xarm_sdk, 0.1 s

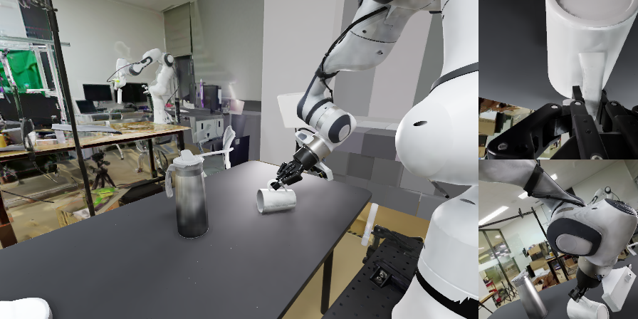R 498 -171 99, 38 65 -66, -86 51 0, 17. Camera 20 426 430, 71 -63 -30, -66 -75 0
arm.set_servo_cartesian([497.7, -170.6, 98.8, 179.9, 48.9, -120.7])
arm.set_gripper_position(164)

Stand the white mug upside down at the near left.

arm.set_servo_cartesian([498.0, -169.7, 124.5, 179.8, 48.9, -120.8])
arm.set_gripper_position(4)
